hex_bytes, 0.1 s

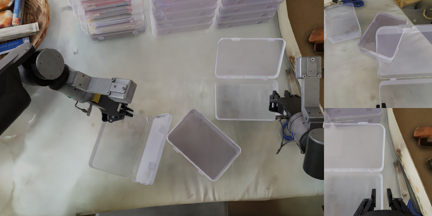R 292 824 227, 1 79 62, 100 0 -1, 21. L -82 851 190, 59 79 -17, -28 0 -96, 2. Camera 889, 0 97 23, 100 0 0

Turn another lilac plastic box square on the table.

800800800800800800B0975D7B27888F47F46C6FFF
